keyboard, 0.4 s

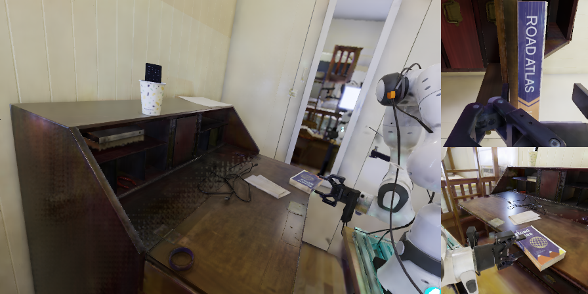R 541 411 910, -72 5 69, -2 -100 5, 75. Camera 421, 5 32 95, 99 -17 0

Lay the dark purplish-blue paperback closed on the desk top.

> d1 x4
